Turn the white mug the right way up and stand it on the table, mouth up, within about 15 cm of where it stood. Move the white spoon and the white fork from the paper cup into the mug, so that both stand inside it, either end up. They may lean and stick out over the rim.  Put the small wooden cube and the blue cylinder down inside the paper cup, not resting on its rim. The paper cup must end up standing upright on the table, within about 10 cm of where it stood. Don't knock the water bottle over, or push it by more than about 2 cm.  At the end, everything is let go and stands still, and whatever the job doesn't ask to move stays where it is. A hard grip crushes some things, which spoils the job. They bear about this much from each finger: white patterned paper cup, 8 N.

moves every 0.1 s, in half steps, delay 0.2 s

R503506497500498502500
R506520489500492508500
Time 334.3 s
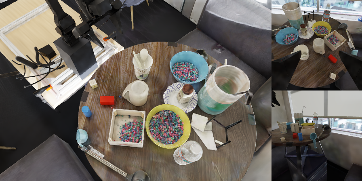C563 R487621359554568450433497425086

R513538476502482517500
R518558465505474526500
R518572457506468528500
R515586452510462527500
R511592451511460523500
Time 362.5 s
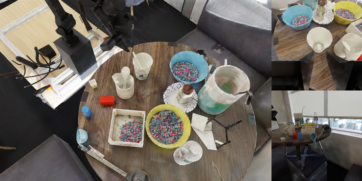C563 R502653374555576465447500415025

R511512494
R510510494
R512516492
R510514494502500500474
R504506499502498500474
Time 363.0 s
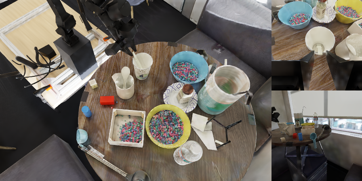C563 R505657372554577466447499415025

R502502502500498500489
R502502502500500500493
R500502500500500500493
R500500500500500500493
R500490502
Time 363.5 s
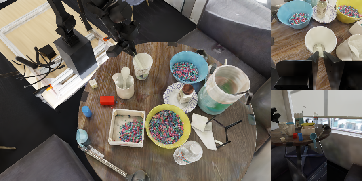C563 R505657372554577466448499415007

R500476502
R500472500
R498476500
R498476500502498500500
R498474498
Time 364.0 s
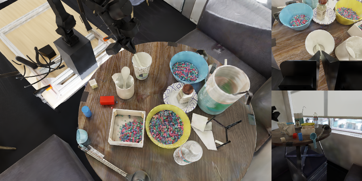C563 R505653372554577466448499415001

R500470498502498502500
R500472500503496505499
R500478500
R500478498
R501476496503498503499
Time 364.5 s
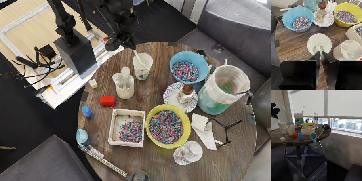C563 R505646372553579469449500414001

R500482498
R498482498503498503499
R498476498
R499470496503498503499
R501474496503496505499
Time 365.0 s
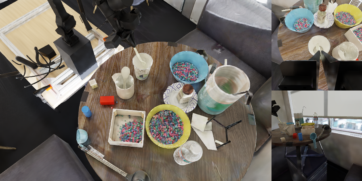C563 R505640371552581472450501413001

R500472498503496505499
R500472498503496503499
R500472498503496503499
R501470496503498503499
R498474498503498505499
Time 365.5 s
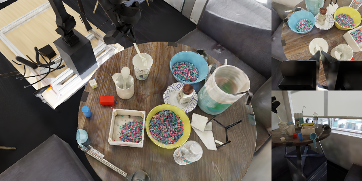C563 R505633370550583475453502412001

R500474498503496503499
R501470496503496503499
R499470496503498503499
R500482498
hold
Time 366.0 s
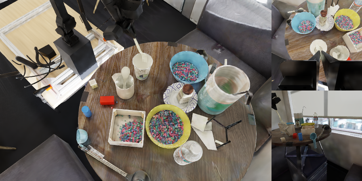C563 R505626369548585479455504411001

hold
hold
hold
R498500498502504502499
R493498486506514501499
R488494473512528501499
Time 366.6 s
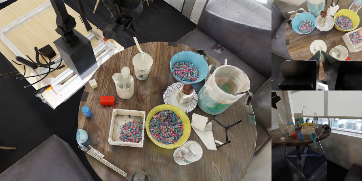C563 R505625369548585479454504411001

R480492459518542502499
R476490452520552502499
R471490446522560501499
R465490443522564501499
R461490444522566501499
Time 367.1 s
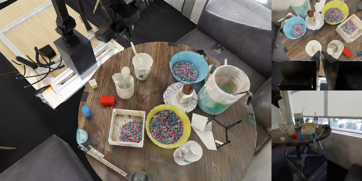C563 R501624359538589476426514434001

R460494450520564500499
R460494456516558500499
R465496464513550499499
R472496471510538500499
R483498484506524499499
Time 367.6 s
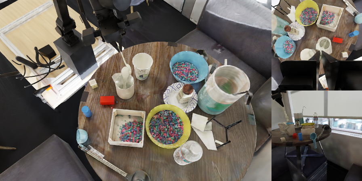C563 R491622346523593473403520486001

R493500494502510500499
hold
hold
hold
hold
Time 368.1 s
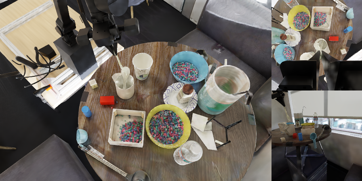C563 R490622345521594473402520494001

R500512500
R500524498
R500530498
R502528498
R502526500
R502522500
R504524499
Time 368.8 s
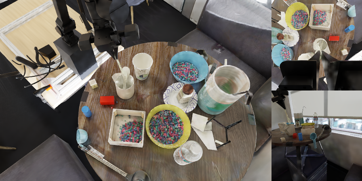C563 R490628345521594473402520494001

R504528499
R502518498
R502518498
R502522498
R504522499
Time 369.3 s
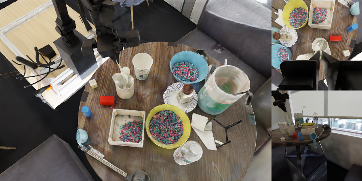C563 R490634345521594473402520493001

R504520501
R504526499
R504528499
R504528499
R504528499
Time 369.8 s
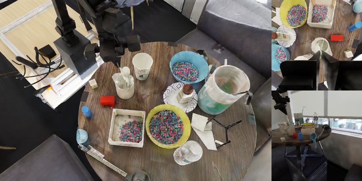C563 R492640344521594473402520493001

R506530499
R506528499
R504526499
R502516498
R502516498
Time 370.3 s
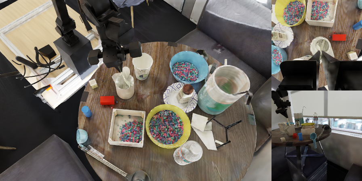C563 R493647344521594473402520493001

R504520499
R502520498
R500510500502500500531
R500504500502500500531
R500500500500500500523
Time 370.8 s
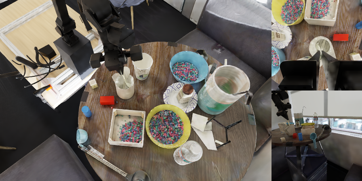C563 R493651344521594473402520493008

hold
R500488502
R497476503
R497472505
R497472505
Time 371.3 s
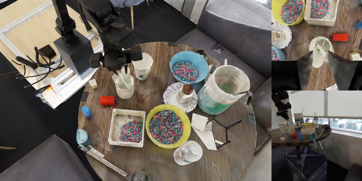C563 R493649344521594473402520493031

R499470506500500500520
R497470503500500500520
R500482502500500500509
R498494502
hold
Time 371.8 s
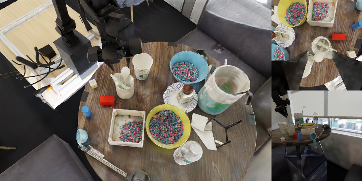C563 R492642345521594473402520494051

hold
R489512483503506503500
R454538441510520508500
R408572398521538517500
R366594376531550519500
R347602386533552518500
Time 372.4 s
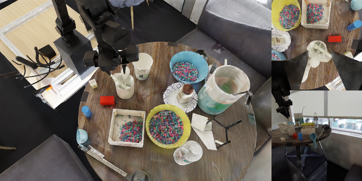C563 R480652331509597480402512513051

R355592415530546513500
R402560454519528506500
R459524483508512502500
R495504497
hold
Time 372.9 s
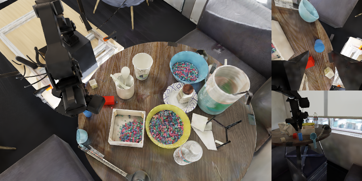C563 R454667317498600496409500541051

hold
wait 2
R502512498
R499522496500504502500
R500518498
R500516498
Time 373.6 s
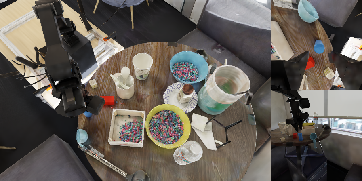C563 R455669317498600496409500541051

R500518500500502500500
R498518498
R498518498
R500516498
R500516500
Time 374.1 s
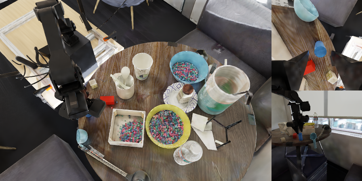C563 R455673316498600496410499543051

R500512500
R500506498500502500460
R500502498500502500460
R498500500500500500463
R500498500498500500475
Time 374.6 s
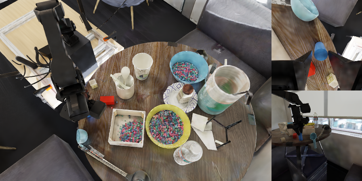C563 R455676316497600496410499543025

R500500500500500500476
R500500500500500500476
R498492500
R500484502
R500480498
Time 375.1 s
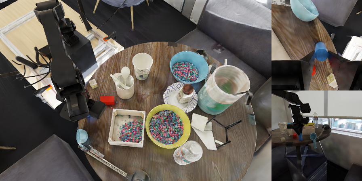C563 R455676316497600496410499543025

R500478500
R500478500
R500478500
R502486500
R500494500
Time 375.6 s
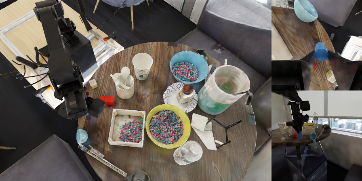C563 R455671316497600496410499543025

hold
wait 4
R519486506496492499490
R566448525487472501490
R619402553475448501490
R647370584467432499490
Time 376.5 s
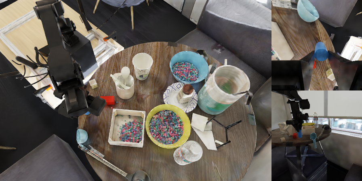C563 R460666318498600492407501537025

R643364605466430497490
R610384604470440497490
R566424572480460498490
R524468530492484498490
R503496505
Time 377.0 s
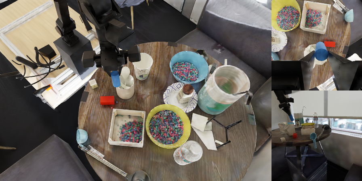C563 R491637339511595469402506483025

hold
hold
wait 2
R532510530505480505490
R598528602519440515490
R639544666530406523490
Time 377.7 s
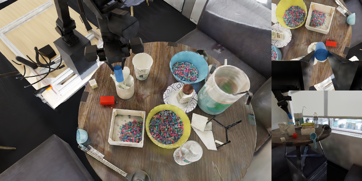C563 R492637341511595470402505480025

R609540655526418520490
R545520575512462509490
R508504512502494500490
hold
hold
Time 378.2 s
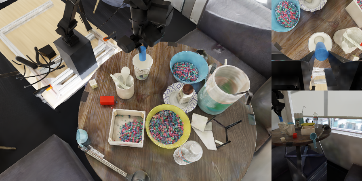C563 R513644367510599492423502436025

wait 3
R502512500502500502490
R502520498
R500528498
R502528500502500502490
R502526498
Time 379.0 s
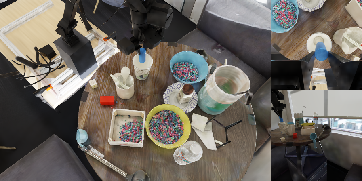C563 R513648367509599492423502436025

R500528498501500504490
R500528498
R502526500
R500530500502500502490
R502528498
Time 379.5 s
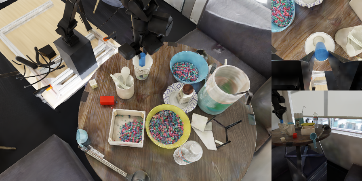C563 R513654367507600493423501436025

R502528498502500502490
R502526498
R500528500501500504490
R500530498
R500520498
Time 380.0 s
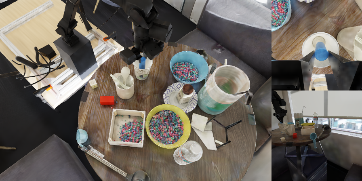C563 R513660367505600494423500436025

R500520498
R502522498502500502490
R500528500
R500526500
R500514498500500500514
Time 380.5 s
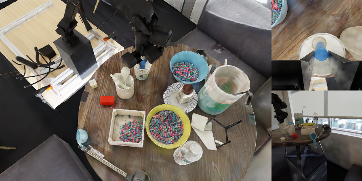C563 R513666367503600495423499436025

R500504500500500500511
R500500500500500500510
hold
R498486500
R500474500
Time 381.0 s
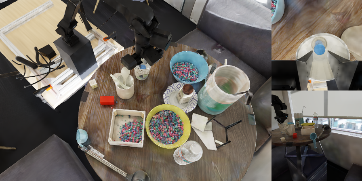C563 R513668367504600495423499436034

R500470500
R498470500
R498472502
R498472502
R498472500
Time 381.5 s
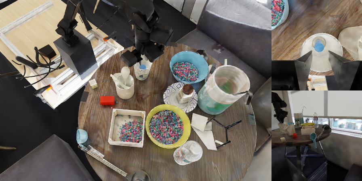C563 R514661367504600495423499436034

R500470502
R492474498495488493517
R487478495491476486517
R485480495487470483507
R485478495485470482500
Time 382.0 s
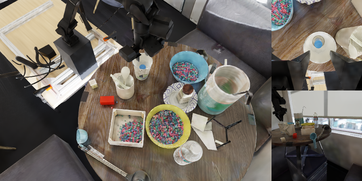C563 R512654366511599491430501428052

R488488497492482490500
R496496499499494496500
hold
hold
hold
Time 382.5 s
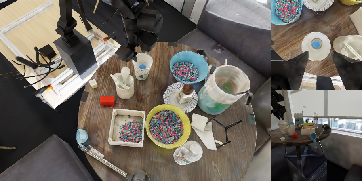C563 R510651366518598489438503421051

R483496492500504502500
R442488477500512500500
R393480464500520498500
R366480466501526496500
R376486479501524496500
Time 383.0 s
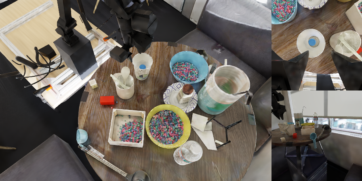C563 R496649361518598487431503428051

R418492492501516496500
R467498499500506498500
R494500501
hold
hold
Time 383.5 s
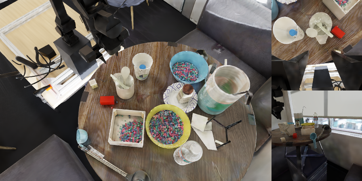C563 R482647359518597486424505435051

hold
R473538482507512508500
R410620451518534520500
R352682447530552529500
R363658472527546524500
R433572496513522513500
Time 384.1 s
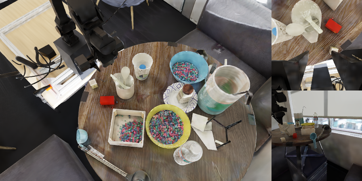C563 R466667352505600495412502452051

R488514499
hold
hold
hold
hold
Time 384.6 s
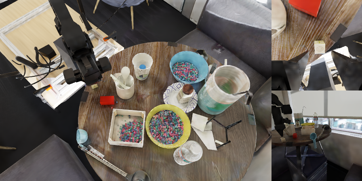C563 R457676352499600500408499461051

hold
R500512500500496498500
R502522498498494498500
R500518500
R500516502
R500520500500498500500
R500522498498496500500
R502518500
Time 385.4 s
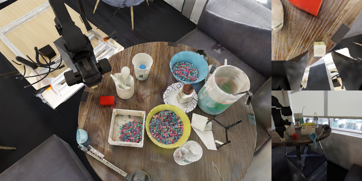C563 R457680352500600499409500458051

R502518500
R500516500
R500514500
R500506500500500500460
R500502500500500500460
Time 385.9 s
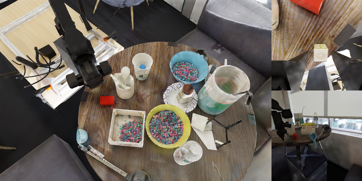C563 R457684352500600499410500457044

R500502502500500500463
R500500500500500500475
R500500500500500500475
R500500500500500500475
R500492500
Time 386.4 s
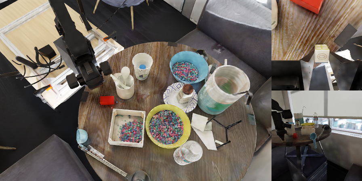C563 R457684352500600499410500457025

R500484500
R500478500
R500480502
R500480502
R500480502
R500488500
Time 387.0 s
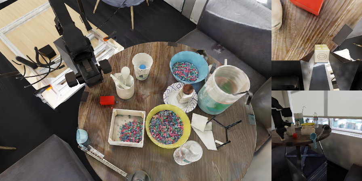C563 R457680352500600499410500457025

R502494500
hold
hold
R514476493494494499490
R544414485479480493490
R572342487464466486490
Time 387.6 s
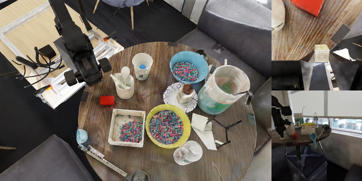C563 R458677352501600498410500456025

R578298507457458482490
R559306527459460483490
R534366530472472488490
R511442515489488495490
R501490504
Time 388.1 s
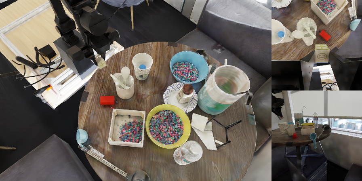C563 R474636353519594470428493431025

hold
hold
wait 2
R522508501500490502490
R581526512501460506490
R646554532502428511490
